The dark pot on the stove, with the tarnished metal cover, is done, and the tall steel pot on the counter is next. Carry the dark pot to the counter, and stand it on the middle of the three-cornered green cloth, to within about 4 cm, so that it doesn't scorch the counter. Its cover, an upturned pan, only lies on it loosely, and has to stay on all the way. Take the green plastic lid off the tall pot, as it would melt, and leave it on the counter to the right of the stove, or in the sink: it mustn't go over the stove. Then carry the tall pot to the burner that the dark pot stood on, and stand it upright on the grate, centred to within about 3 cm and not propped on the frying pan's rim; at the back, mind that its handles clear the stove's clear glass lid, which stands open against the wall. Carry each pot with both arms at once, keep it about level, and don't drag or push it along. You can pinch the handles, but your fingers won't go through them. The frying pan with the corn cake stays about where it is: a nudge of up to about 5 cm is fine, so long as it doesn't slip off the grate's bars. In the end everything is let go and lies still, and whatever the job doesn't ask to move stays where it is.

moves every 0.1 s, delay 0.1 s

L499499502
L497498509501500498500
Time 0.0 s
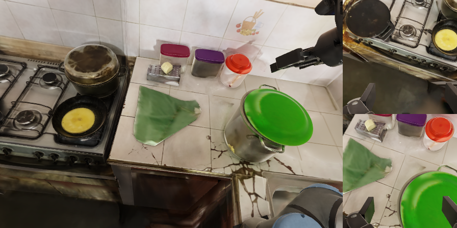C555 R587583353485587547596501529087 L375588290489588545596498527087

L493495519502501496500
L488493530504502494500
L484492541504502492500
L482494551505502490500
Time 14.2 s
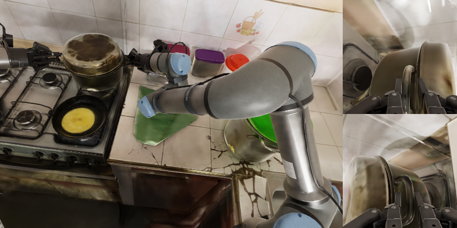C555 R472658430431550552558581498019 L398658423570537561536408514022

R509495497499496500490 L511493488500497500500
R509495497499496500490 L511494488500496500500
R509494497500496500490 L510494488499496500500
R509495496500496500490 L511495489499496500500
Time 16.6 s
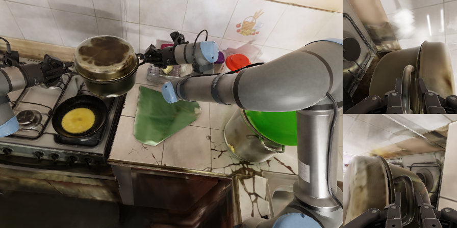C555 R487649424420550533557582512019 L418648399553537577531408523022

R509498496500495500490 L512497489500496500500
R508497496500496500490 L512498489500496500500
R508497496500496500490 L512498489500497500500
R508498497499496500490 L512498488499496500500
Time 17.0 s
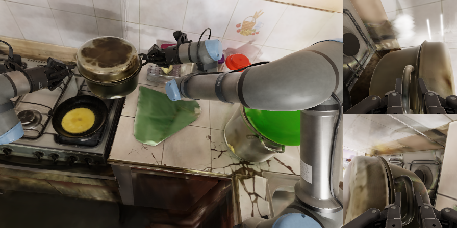C555 R490648423419550529556582515020 L422647395549537579530408524022

R508498497500496500490 L512498488500496500500
R505498498 L508498492
R506498498500498500490 L508499493500498500500
R507499497499497500490 L510499492500497500500
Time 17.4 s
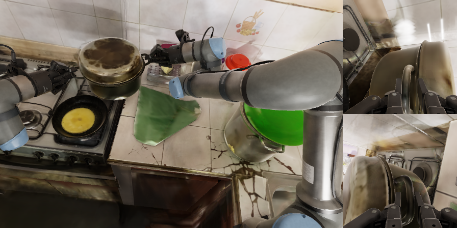C555 R492647422417550526555582518019 L425646391546537581529408525022

R509499496499496500490 L513498489500496500500
R508498497500496500490 L513498489500496500500
R508497497500496500490 L512498489500497500500
R508498497500496500490 L512499489500497500500
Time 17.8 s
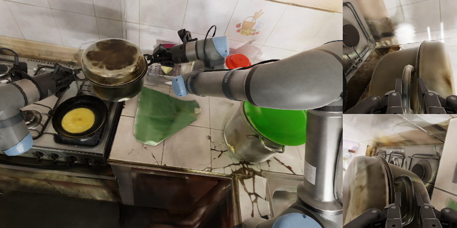C555 R495646421417550523554582519019 L429645388543537583528408526022

R508498497500496500490 L512498489500496500500
R508498497500497500490 L512498489499496500500
R505498498 L508499493
R506499498500498500490 L509499493500498500500
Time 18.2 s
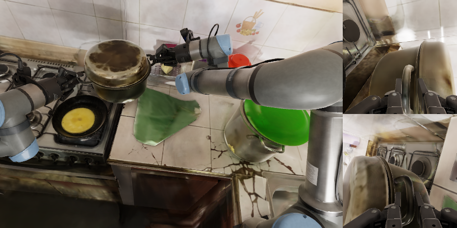C555 R498645420416550519554582522019 L433644384539537584527408528022

R507500498500497500490 L510500493500497500500
R509499497500496500490 L514500490500496500500
R509499497500496500490 L513499490500496500500
R508499497500496500490 L513499490500496500500
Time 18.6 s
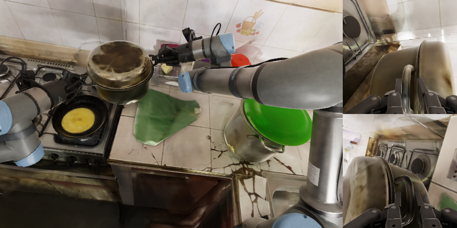C555 R500645420415550516553582524019 L437644381536537586526408529022

R508499497500496500490 L513499490500496500500
R508498497500496500490 L513499491500496500500
R509498497500496500490 L513498490500497500500
R506499498 L509499494
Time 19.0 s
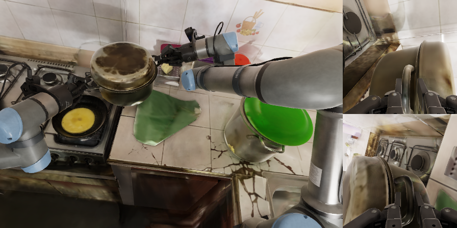C555 R503644419415551512552581526019 L442643377532537587525408530022

R506500498 L509499494500498500500
R507500499500498500490 L510500494500497500500
R509500498500497500490 L514500491500496500500
R509500498499496500490 L514500491500496500500
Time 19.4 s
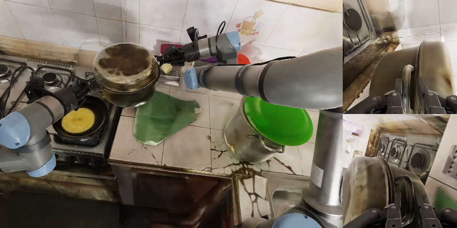C555 R505644418414550510551581528020 L445643375530537588524408531022

R509499497500496500490 L513499491500496500500
R509499498500496500490 L514499491500496500500
R509499498500496500490 L514499491500496500500
R509500498499496500490 L514500491500496500500
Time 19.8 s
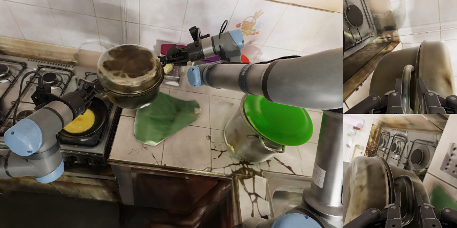C555 R508644418414551506550581530020 L450643372526537589522408532022

R506499498 L509500494
R506499498 L509500495
R506499498500498500490 L509500494500498500500
R509500498500497500490 L514500492500497500500
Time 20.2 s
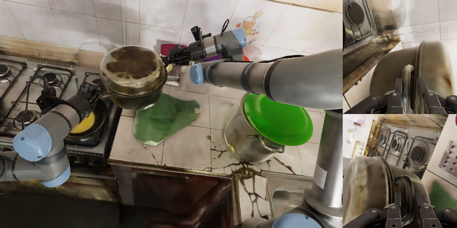C555 R510644417414551503549581531019 L454643369523537590521408532022

R509500498500496500490 L514500491500496500500
R509500498500496501490 L514500492501496500500
R509500498500496501490 L514500492500496500500
R509500498500497500490 L514500492500496500500
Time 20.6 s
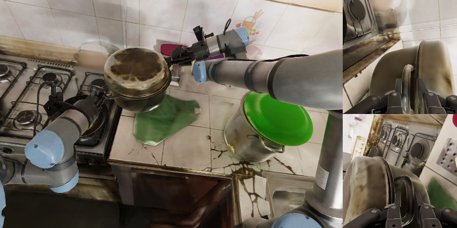C555 R513643417414551499547581534019 L459642366519537591520408533022

R509501498500497500490 L514502492499496500500
R506500499 L509500495
R507500499500497500490 L509500495500498500500
R507501498 L510500495500498500500
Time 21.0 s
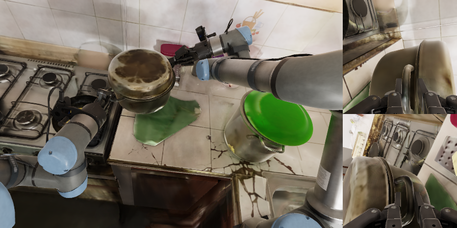C555 R516643416414551496546581535019 L464642364516537591519408534022

R510501497500497500490 L514501492500497500500
R509500497500497501490 L514501492501496500500
R510501497500496500490 L514501493501496500500
R509500498500497500490 L514502493500496500500
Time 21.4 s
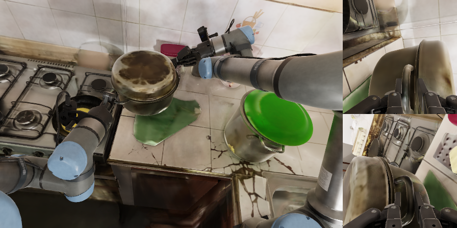C555 R519644415414551493545581537020 L469642361513537592518408534022

R510500498500497500490 L513502493499497500500
R509500498499497501490 L514502493500497500500
R507500499 L509500496
R507500499500498500490 L509501496500497500500
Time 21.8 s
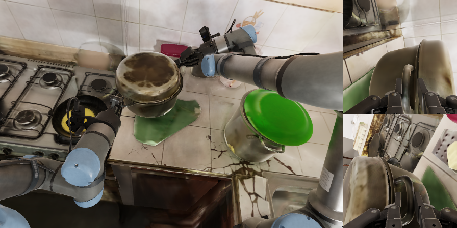C555 R522644415414550489543582539019 L474642359510537593516408535022

R507502498 L510503495499497500500
R509502498500497500490 L514503493500496500500
R510502498 L514502493500497501500
R510502497500496500490 L514503493500497500500
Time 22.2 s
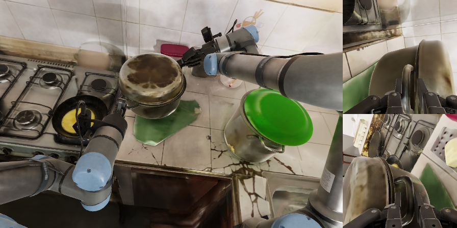C555 R524644414415551487542581540019 L478643357507537593515408535022

R510503497500497500490 L514503493500497500500
R510502498500496500490 L514502494500496500500
R510501498 L514503494500496501500
R507501499 L509503496
